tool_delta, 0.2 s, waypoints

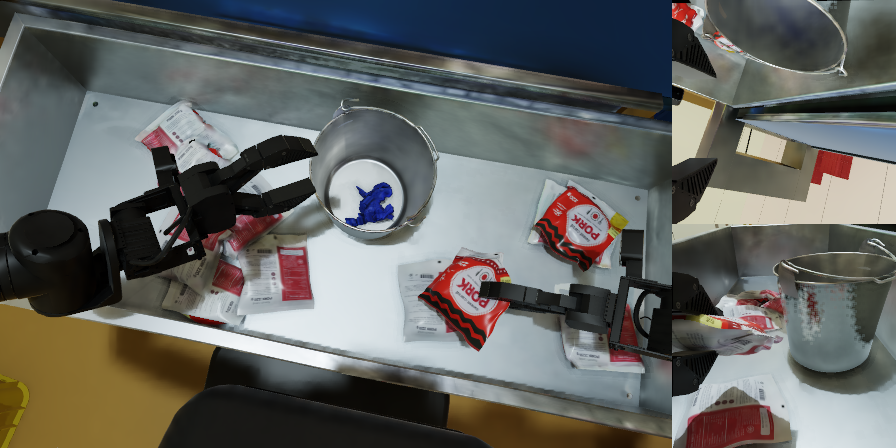R 254 805 84, -83 52 22, 50 85 -14, 29. L -34 632 240, 90 20 38, 7 -94 34, 75. Camera 991, 0 97 24, 100 0 0

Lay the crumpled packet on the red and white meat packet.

R495517512498497498471 L500500500500500500501
